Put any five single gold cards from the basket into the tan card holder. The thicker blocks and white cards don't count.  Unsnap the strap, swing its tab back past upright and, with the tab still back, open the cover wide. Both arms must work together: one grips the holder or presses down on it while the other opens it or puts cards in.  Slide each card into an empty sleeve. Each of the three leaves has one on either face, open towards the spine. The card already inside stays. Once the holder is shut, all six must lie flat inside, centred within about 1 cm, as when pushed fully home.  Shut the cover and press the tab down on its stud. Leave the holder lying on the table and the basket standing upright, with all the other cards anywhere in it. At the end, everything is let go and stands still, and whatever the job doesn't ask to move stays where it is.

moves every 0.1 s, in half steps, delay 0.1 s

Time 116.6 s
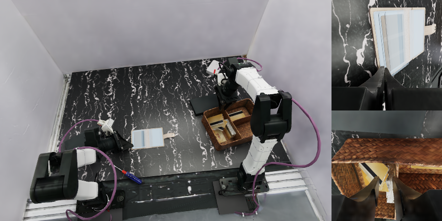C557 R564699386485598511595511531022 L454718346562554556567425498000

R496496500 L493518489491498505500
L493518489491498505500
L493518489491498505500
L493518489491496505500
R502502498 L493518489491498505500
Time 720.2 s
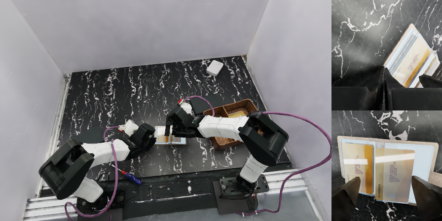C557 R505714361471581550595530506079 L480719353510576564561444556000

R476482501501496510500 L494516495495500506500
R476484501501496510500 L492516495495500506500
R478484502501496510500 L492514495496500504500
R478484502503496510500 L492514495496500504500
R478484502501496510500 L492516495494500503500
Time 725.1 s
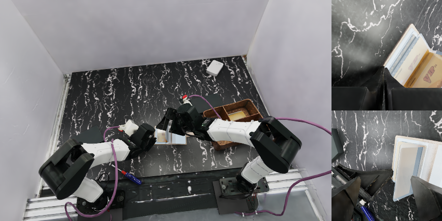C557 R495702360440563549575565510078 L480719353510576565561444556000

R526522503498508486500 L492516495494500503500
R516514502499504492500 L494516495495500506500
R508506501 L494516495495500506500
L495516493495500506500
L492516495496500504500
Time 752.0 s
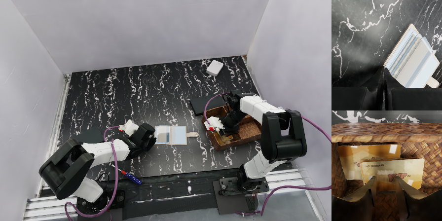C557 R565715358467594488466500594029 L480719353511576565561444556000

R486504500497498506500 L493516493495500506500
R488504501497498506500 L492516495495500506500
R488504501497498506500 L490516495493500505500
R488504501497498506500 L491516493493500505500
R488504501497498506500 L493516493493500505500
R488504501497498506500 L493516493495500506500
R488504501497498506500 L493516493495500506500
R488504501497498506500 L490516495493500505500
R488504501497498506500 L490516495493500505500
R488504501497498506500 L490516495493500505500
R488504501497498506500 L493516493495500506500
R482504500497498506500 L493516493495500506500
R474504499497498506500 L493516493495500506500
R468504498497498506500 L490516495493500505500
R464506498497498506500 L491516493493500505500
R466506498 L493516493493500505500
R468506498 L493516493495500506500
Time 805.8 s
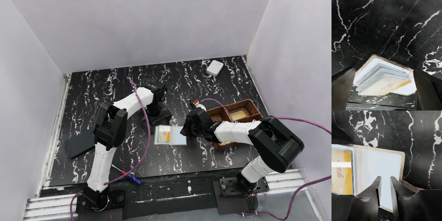C557 R516717363458574553589545507016 L487720369503600498582499557088

R509528489493500491500 L500506498
R511528489493500491500 L504512498
R511528489493500491500 L504510498
R511528489493500491500 L504508500
R511528489493500491500 L502508500
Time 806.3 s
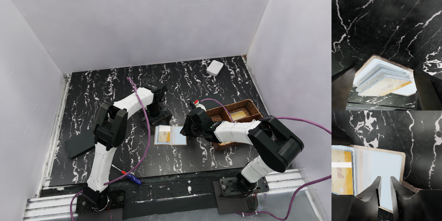C557 R516717364458573553589546507015 L487720369503600498582499557088

R511528489493500491500 L502508500
R511528489493500491500 L500508500
R511528489493500491500 L500508500
R511528489493500491500 L500508500
R511528489493500491500 L500508500
R511528487493500491500 L500508500
R511528487493500491500 L500506498
R511528487493500491500 L500506498
R511528487493500491500 L500506498
R511528487491500491500 L498506500
R513528487491500491500 L498506500
R511528489493500491500 L498506500
R511528487493500491500 L500506500
R511528487493500491500
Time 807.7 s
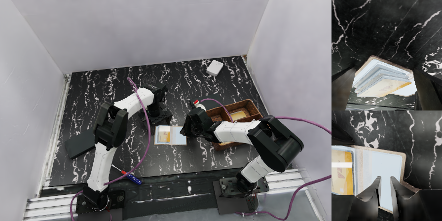C557 R516717364458573553589546508015 L488721369503600498582499557088

R513528487491500491500
R513528487491500491500
R511528487491500491500
R511528487491500491500 L500500502
R511528487491500491500 L500502502
R511528487491500491500
R511528487491500491500
R511528487491500491500
R511528487491500491500
R511528487493500491500
R511528487491500491500
R511528487491500491500
R511528487491500491500
R511528487491500491500
R511528487491500491500
R511528487491500491500
R511528487491500491500
R511528487493500491500
R511528487491500491500 L502504500
R511528487491500491500 L502508500
R511528487491500491500 L500508500
R511528487491500491500 L500508500
R511528487491500491500 L500508502
R511528487493500491500 L500508500
R511528487491500491500 L500506500
R511528487491500491500 L500508500
R513528487491500491500 L500506500
R511528487491500491500 L500506500
R511528487491500491500 L500506500
R511528487491500491500 L500506500
R511528487491500491500 L500506500
R511528487493500491500 L500508500
R511528487491500491500 L500506500
R511528487491500491500 L504504500
R511528487491500491500 L510502501
R511528487491500491500 L512500501
R511528487491500491500 L516498502
R511528487491500491500 L520496502
R511528487491500491500 L524494501
R511528487491500491500 L524494501
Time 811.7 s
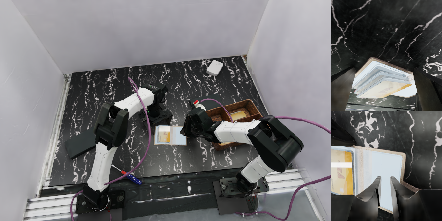C557 R516717364458573553589546508015 L488721369502600497582500557088

R511528487491500491500 L522494500
R511528487491500491500 L522494500
R511528487493500491500 L522494500
R511528487491500491500 L520494500
R511528487491500491500 L520494502
R511528487491500491500 L520494500
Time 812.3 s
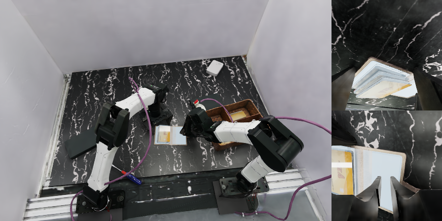C557 R516717364458573553589546508015 L488721369501600497583501556088

R511528487491500491500 L520496502
R511528487491500491500 L520496502
R511528487491500491500 L520496502
R511528487491500491500 L520496502
R511528487491500491500 L520496502
R511528487491500491500 L520496502
R511528487491500491500 L520496502
R511528487491500491500 L520494502
R511528487491500491500 L522492500
R511528487491500491500 L524490501
R511528487491500491500 L524488501
R511528487493500491500 L526486501501498494500
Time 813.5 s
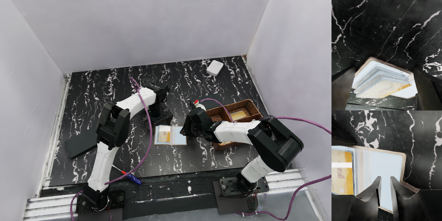C557 R516717364458573553589546508015 L488721369499600497583502556088

R511528487491500491500 L528484501501498494500
R511528487491500491500 L528482501501498492500
R511528487491500491500 L530480501503496492500
R511528487491500491500 L530476501503496490500
R511528487491500491500 L532474502503496488500
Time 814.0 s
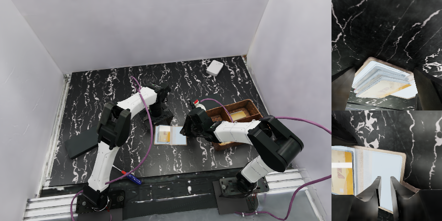C557 R516717364458573553589546508015 L488721369498600497583504556088

R511528487491500491500 L534468502502496486500
R511528487491500491500 L534462502502496484500
R511528487491500491500 L536456502502496482500
R511528487491500491500 L538452502502496480500
R511528487491500491500 L538452500502496480500
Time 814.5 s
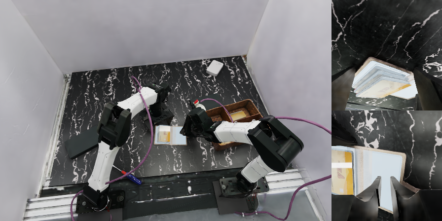C557 R516717364458573553589546508015 L488721369497600497583504556088

R511528487491500491500 L538454502502496480500
R511528487491500491500 L538456502502496480500
R511528487491500491500 L538456502502496480500
R511528487491500491500 L538456500502496480500
R511528487491500491500 L538458502502496480500
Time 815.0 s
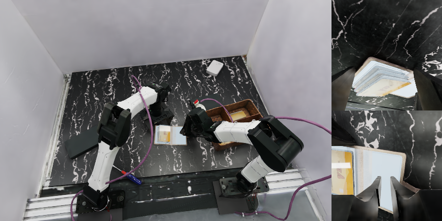C557 R516717364458573553589546508015 L488720369497600496583504556088

R511528487491500491500 L536460500502496480500
R511528487491500491500 L536464502502498480500
R511528487491500491500 L536468502504498482500
R512528485491500491500 L534470502502498482500
R512528485491500491500 L534474502504498482500
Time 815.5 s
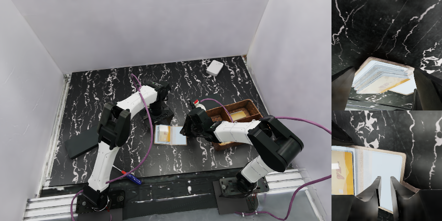C557 R516717364458573553589546508015 L488718369497600496583504556089

R512528485491500491500 L534476502504498482500
R511528487491500491500 L532478502504498482500
R511528487491500491500 L532480502504498482500
R511528487491500491500 L532480502504498482500
R511528487491500491500 L532482502502498484500
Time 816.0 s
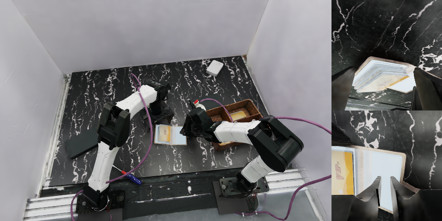C557 R516717364458573553589546508015 L489717369498600496582504556089

R511528487491500491500 L532484502502498484500
R511528487491500491500 L530486501502498484500
R511528487491500491500 L530486501502500484500
R511528487491500491500 L530488501502500484500
R511528487491500491500 L530488501502500484500
R511528487491500491500 L530488501502500484500
R511528487491500491500 L530488501502500484500
R511528487491500491500 L530488501502500484500
R511528487491500491500 L530488501502500484500
R511528487491500491500 L530488501502500484500
R511528487491500491500 L534480500502500478500
R511528487491500491500 L536472500503500472500
R511528487491500491500 L540464500502500466500
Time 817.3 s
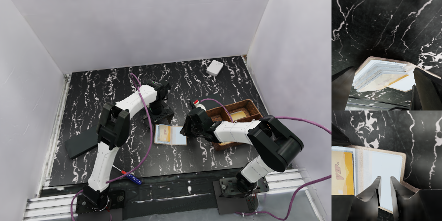C557 R516717364458573553589546508015 L489716369499600497582503557089

R511528487491500491500 L542462501502500460500
R511528487491500491500 L542466501499500452500
R511528487491500491500 L538474500500500448500
R511528487491500491500 L536482500498502445500
R512528485491500491500 L534486500498504445500
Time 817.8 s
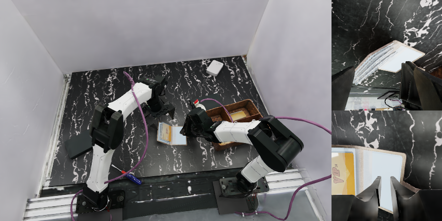C557 R516717364458573553589546508015 L493707369518598499580486559089

R512528485491500491500 L524500501498506460500
R511528487491500491500 L510518499498506478500
R511528487491500491500 L490534501498506496500
R511528487491500491500 L472546501499504508500
R511528487491500491500 L462552500498502516500
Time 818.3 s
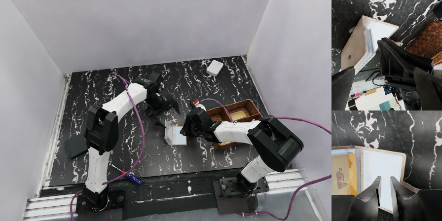C557 R516717364458573553589546508015 L503699369545589499573464558089

R511528487491500491500 L456554499498502518500
R511528487491500491500 L454554497498502522500
R511528487491500491500 L454554495498502522500
R511528487491500491500 L454554495497502524500
R511528487491500491500 L456554495497502524500
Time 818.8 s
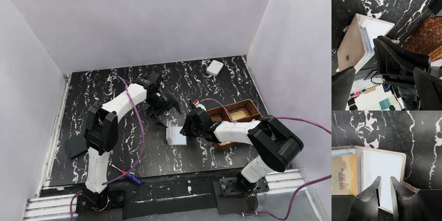C557 R516717364458573553589546508015 L504699369548588499572461557088

R511528487491500491500 L456554495497502524500
R511528487491500491500 L456554495497502524500
R511528487491500491500 L456554495497502524500
R511528487491500491500 L500500500500500500500
R512528485491500491500
R512528485491500491500
R512528485491500491500 L490506503
R513528487491500491500 L488508501499498506500
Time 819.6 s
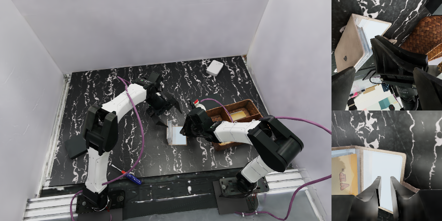C557 R516717364458573553589546508015 L505698370550587500571459557088

R513528487491500491500 L486508500499498506500
R511528487491500491500 L486508500499498506500
R512528485491500491500 L482502500496500502500
R512528485491500491500 L478496500494502497500
R511528487491500491500 L472496499493500493500
R511528487491500491500 L464498500493502491500
R511528487491500491500 L470498497495502491500
R511528487491500491500 L481500494497504490500
R511528487491500491500 L491500493500506486500
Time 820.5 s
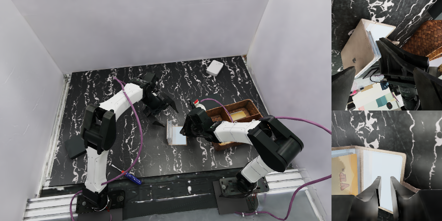C557 R516717364458573553589546508015 L500700371551586497569461560088

R511528487491500491500 L494496495502506484500
R511528487491500491500 L496494502504504482500
R511528487491500491500 L497492506506502483500
R511528487491500491500 L499494506508504483500
R511528487491500491500 L501486506508504485500
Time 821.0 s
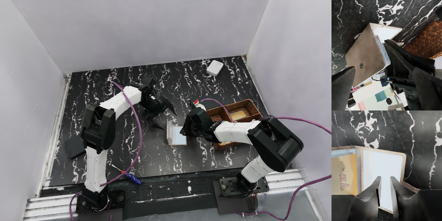C557 R516717364458573553589546508015 L499705369555583495568459561088

R511528487491500491500 L501478508509504487500
R511528487491500491500 L501474508509504489500
R511528487491500491500 L499476506507502491500
R512528485491500491500 L498476504505502492500
R512528485491500491500 L498476502505502492500
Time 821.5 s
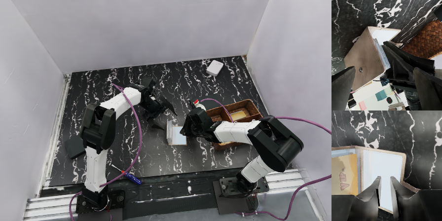C557 R516717364458573553589546508015 L500705370557582496567456560088

R511528487491500491500 L498478502505502492500
R511528487491500491500 L498480502505502494500
R511528487491500491500 L500486500
R511528487491500491500 L500496500
R511528487491500491500
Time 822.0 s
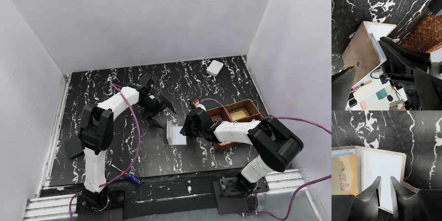C557 R516717364458573553589546508015 L499701370560580497566453558088

R511528487491500491500
R511528487491500491500
R511528487491500491500
R511528487491500491500
R511528487491500491500
R511528487491500491500
R511528487491500491500
R512528485491500491500
R511528487491500491500 L510502499498500496500
R511528487491500491500 L520500500499500492500
R513528487491500491500 L530500499499500488500
R511528487491500491500 L536502498498500484500
R512528485491500491500 L539504496496500485500
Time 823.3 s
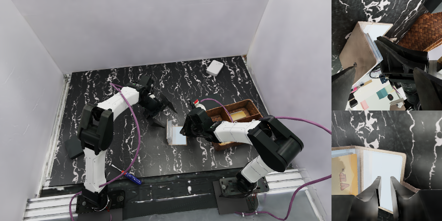C557 R516717364458573553589546508015 L500701371562578498565450557088

R512528485491500491500 L538504498496498485500
R511528487491500491500 L539506496495500489500
R513528487491500491500 L537510494495500489500
R511528487491500491500 L535512494495500491500
R512528485491500491500 L535516494493500491500
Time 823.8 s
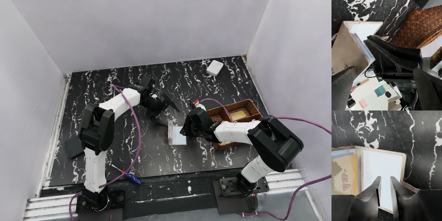C557 R516717364458573553589546508015 L505700372568573500561444557088

R512528485491500491500 L529516493493500493500
R511528487491500491500 L525518493492500495500
R511528487491500491500 L519520492492500497500
R511528487491500491500 L515522492492500499500
R512528485491500491500 L513522491492500499500
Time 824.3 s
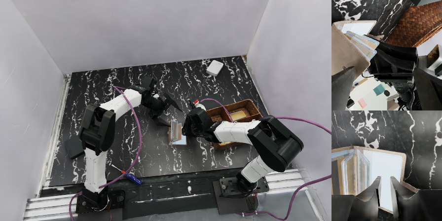C557 R516717364458573553589546508015 L507699372570572500559442556088

R511528487491500491500 L513522491490500499500
R511528487491500491500 L513520491492500499500
R513528487491500491500 L509516493494500499500
R512528485491500491500 L504506496
R511528487491500491500
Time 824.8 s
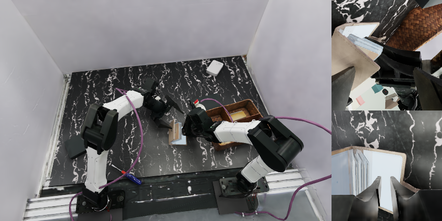C557 R516717364458573553589546507015 L509702370570571498559444559088

R512528485491500491500 L500496504
R513528487491500491500 L498496504
R511528487491500491500 L498496504
R511528487491500491500 L498498502
R512528485491500491500 L500498502
R512528485491500491500
R512528485491500491500
R513528487491500491500
R513528487491500491500
R513528487491500491500
R512528485491500491500
R512528485491500491500
R512528485491500491500
R512528485491500491500
R512528485491500491500
R511528487491500491500
R513528487491500491500
R513528487491500491500
R512528485491500491500
R512528485491500491500
R512528485491500491500
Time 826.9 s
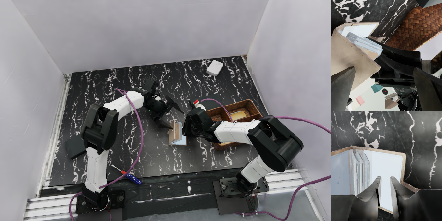C557 R516717364458573553589546507015 L509702370570571498558444559088

R513528487491500491500
R513528487491500491500
R512528485491500491500
R512528485491500491500
R512528485491500491500
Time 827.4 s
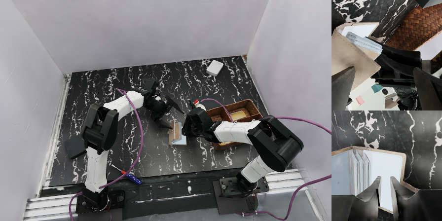C557 R516717364458573553589546507015 L509702370570571498558444559088

R513528487491500491500
R511528487491500491500
R512528485491500491500
R512528485491500491500
R511528487491500491500
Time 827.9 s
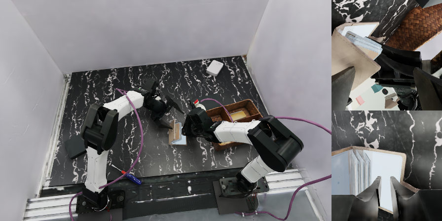C557 R516717364458573553589546507015 L509702370570571498558444559088

R513528487491500491500
R511528487491500491500
R512528485491500491500
R512528485491500491500
R511528487491500491500
R513528487491500491500
R513528487491500491500
R512528485491500491500
R508512485491500489500
R506498487491500489500
R517484488492500483500
R530470487492500477500
R544452489495500475500
R551432494500500478500
R546406503505500490508
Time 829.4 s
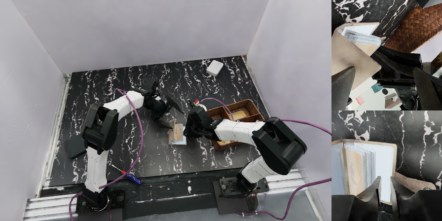C557 R520716361464580548592538505015 L509702370570571498558444559088

R544394505506500499508
R532414505504498500507
R522414498501496508500 L506504499
R513412493501494512500 L514512498
R509422493501494512500 L514512498
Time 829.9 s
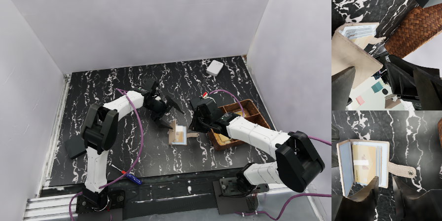C557 R527703362466579551593538503023 L509702371571571498558444559088

R498432496503494510500 L519520494498500502460
R492454497503492506500 L521528490498500502460
R492472497502494504500 L511536487498498504460
R494474501504494504500 L502544484495498506460
R491470505506496505500 L490550481495498510460
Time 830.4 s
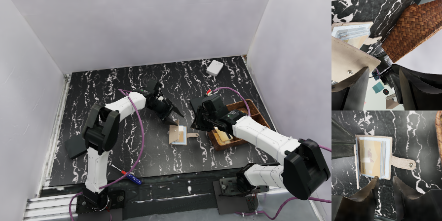C557 R529697361463579550591541503023 L512702370572570499558441557038

R491470505506496505500 L484546482495498510470
R493472507506496503500 L482542482497498510491
R493474505506496503500 L480542480499498510500
R496484504 L478538479501498510500
R500496500 L478532481503498510500
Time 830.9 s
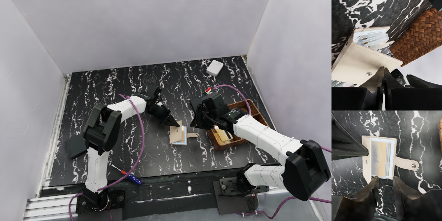C557 R527693361461577551590542506023 L510710366569572496559446560000

L477524485505500509500
L479518486507500509500
L479516486507500507500
L480516484507502507500
L483512490507502507500
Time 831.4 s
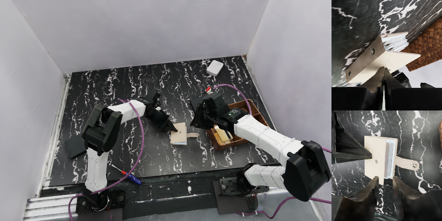C557 R527693361460577550590542507023 L508714362567574496561449561000

L485514492507502507500
L487520494505502507500
L487524493505502507500
L485528492503502506500
L485532492503500506500
